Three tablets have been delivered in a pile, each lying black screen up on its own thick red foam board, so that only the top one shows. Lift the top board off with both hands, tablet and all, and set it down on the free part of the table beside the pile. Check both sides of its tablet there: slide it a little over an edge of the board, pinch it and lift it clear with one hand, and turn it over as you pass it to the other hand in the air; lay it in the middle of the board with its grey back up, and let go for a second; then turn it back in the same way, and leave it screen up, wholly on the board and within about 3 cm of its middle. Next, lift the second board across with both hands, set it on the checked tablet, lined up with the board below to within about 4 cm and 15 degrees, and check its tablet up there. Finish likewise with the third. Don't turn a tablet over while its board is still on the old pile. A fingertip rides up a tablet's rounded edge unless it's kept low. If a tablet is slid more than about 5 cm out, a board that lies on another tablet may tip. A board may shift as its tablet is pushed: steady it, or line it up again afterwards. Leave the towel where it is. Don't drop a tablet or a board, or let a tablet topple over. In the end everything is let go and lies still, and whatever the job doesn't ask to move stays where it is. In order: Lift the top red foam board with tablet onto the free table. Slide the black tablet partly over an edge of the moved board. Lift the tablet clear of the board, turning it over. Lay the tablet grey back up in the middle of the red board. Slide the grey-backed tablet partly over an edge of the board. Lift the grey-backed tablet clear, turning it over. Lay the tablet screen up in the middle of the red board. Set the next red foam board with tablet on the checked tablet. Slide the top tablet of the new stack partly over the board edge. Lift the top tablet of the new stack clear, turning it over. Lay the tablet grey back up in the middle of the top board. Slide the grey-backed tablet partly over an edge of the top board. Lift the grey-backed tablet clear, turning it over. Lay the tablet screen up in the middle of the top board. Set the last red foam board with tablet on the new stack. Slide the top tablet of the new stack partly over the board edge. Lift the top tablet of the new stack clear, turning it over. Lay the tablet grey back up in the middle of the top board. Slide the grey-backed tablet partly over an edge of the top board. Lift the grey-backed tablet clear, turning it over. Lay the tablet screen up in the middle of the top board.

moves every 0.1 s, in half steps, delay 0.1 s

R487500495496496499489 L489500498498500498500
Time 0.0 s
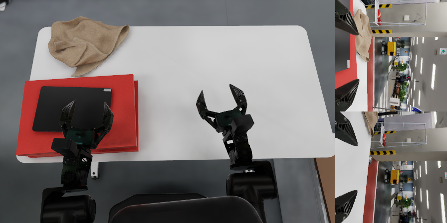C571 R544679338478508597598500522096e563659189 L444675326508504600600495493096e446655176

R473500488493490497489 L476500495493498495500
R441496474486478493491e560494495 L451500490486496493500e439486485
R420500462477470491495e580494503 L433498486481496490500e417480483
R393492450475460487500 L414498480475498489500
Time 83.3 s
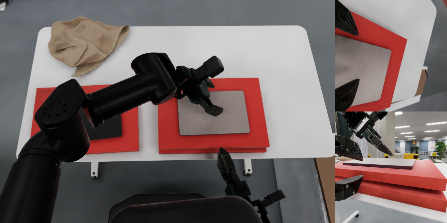C571 R549702284473523594507597478037e621633198 L556702330571571504522483404095e450622278

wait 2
R502500500
R504500499500500502500
R503500505
R504502509
R505502511
R503500514
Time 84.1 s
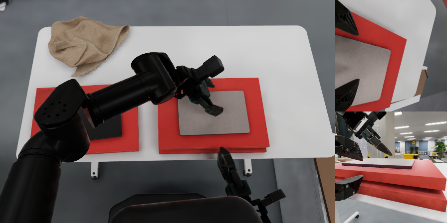C571 R549702286473522594506597478037e621633198 L556702330571571504522483404095e450622278

R502500508
R501500504
hold
hold
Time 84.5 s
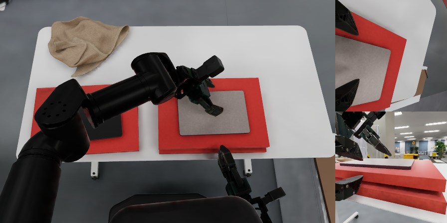C571 R550702286473522594506597478037e621633199 L556702330571571504522483404095e451622278

L502514498498498500500
L505530497
L505532476
L503522456
L501514449
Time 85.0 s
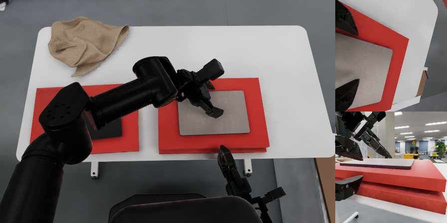C571 R550702287473522594506597478037e621633199 L557706328571571505523484404095e450624277

L500516445
L503516438
L502514434
L501510430494502499500
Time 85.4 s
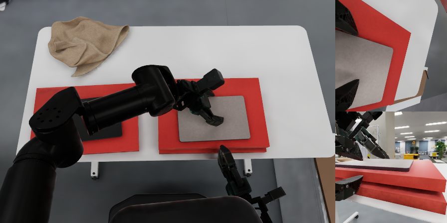C571 R550702287473522594506597478037e621633199 L556706321571570507524485404096e445626276

L501510430494502499500
L502512436
L502512444
L501508449
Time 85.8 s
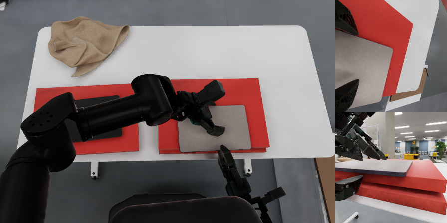C571 R550702287473522594506597478037e621633199 L557706314571570506524485404096e441628274

L500508461
L501510467
L499510469
L501512467
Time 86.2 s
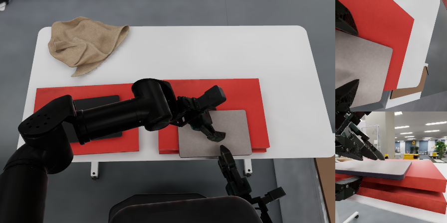C571 R550703287473523594506597478037e621633199 L557706309571570506523484404096e439629273

L501512467
L501512465
L500510463
L499512469
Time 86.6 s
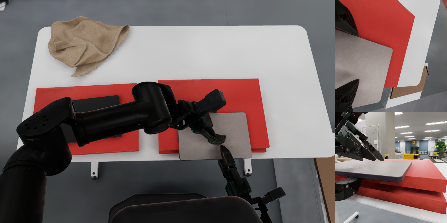C571 R550703286473523594506597478037e621633199 L557706306571570506524485404096e438630273

L500510473
R502498502 L501510475
R502498502 L501510475
L500500500500500500500
hold
L499502496
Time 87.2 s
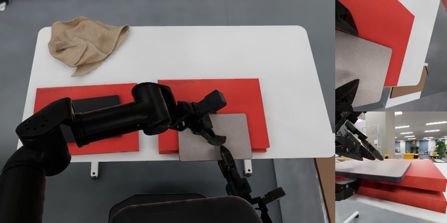C571 R550703286473523594506597478037e621632199 L557706306571570507524485404096e438630272

L499504494
L499504494
L499504496
L499504496
L499504496
L499504496
L499504496
L499504496
L499504496
L500502498
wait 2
R500498500500500502462 L494490501
R500498498500500502462 L487480505
R498496498502500500472 L466454514495494497500
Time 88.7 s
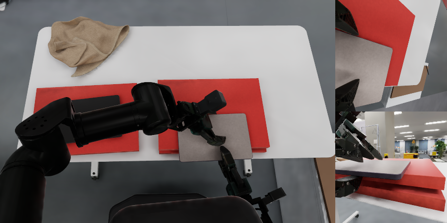C571 R550703286473523594506597478023e621632199 L556705306571570506524484404095e436630272

R498502498500500500483 L449434521492490492500
R497498497502500502484 L417428530484478485500
R497492495507500505485 L394430531477466478500
R497476495516500507486 L379440526471460478500
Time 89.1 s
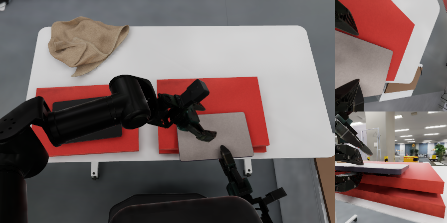C571 R550700287473518595505598483013e621632199 L543694307575566506532472410095e423627269

R496466493522500507490 L378444521468458476500
R496448501523496493491 L380444522468458476500e399496413
R494434510520494479491 L383448519468458476500e411490413
R496424517514494460491 L416452516473462477500
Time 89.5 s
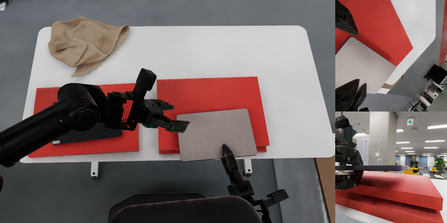C571 R550692287472506596509600497010e621632198 L519684309583555513547444432095e401626255

R493420522509492447491 L441462513476466483500
R493416524508492443491 L472464504478470484500
R495446513507494466491e517478513 L487478507490482492500
R497446515506494462491 L495480503488484490500
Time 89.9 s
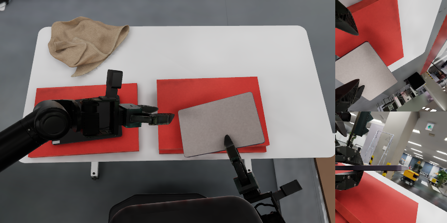C571 R550678291471510595543590503010e626627203 L510677309585548522552428454095e392624244

R496444521506494441491 L493470506483476487500
R495428532512490432491 L490470502481474486500
R496442536513490430491 L492470500480474484500
R495452534515490429491 L492470502479474486500
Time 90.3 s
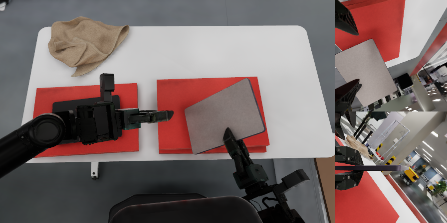C571 R549668296473521594580559510010e631618208 L509672309586542530549416476095e389624238

R493458534515490429491 L493472497479474486500
R493458534515490429491 L494468499481474486500
R491464535518490431491 L504478499481476488500
R491472535520490430491 L515480503483478487500
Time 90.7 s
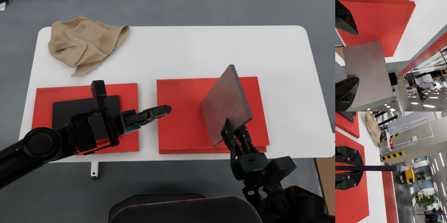C571 R549664301478526594597515519010e634611214 L508667308584539538544410496095e387624233

R491488535520490430491 L529486502485480487500
R489494535520490432491 L538490504488484490500e527546492
R489504533522490434491 L531494503490490494500e525538494
R486506532523490436491 L518490508494492493500
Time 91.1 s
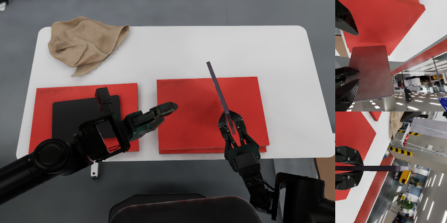C571 R548665308484523596586455525010e632616218 L515666307582538544536408512095e390629231

R487524525521492438491e464574504 L504494509497494497500
R485532524522492440491e458578503 L501494506
R488544519521494444491 L498494509
R487546517519494447491 L498494509
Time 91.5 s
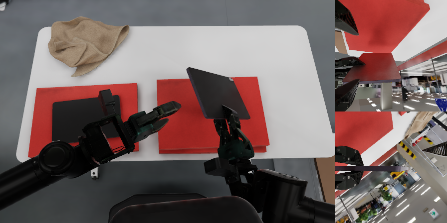C571 R546671313486515598554418520010e626628220 L516666307581537545535407514095e391632231

R488532511514496460491 L498494509
R492520508511496475491 L496494509
R495504505508498488491 L497494507
L499496504
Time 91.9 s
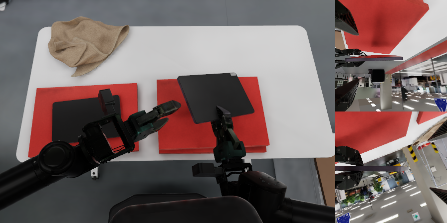C571 R545677314486511598536408516010e621634222 L516665308581537545535407514095e391632231

R496494501
R497492503
R498492502
R500494502
